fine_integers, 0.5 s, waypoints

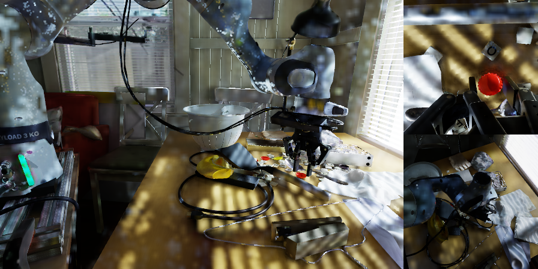R 702 -194 24, 0 0 -100, -27 96 0, 38. Camera 151 -671 315, 40 88 -27, 91 -42 1
70233,-19411,2431,4309,-31087,31,3847

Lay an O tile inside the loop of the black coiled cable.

68050,-19716,3811,-2048,-31319,-8,2591
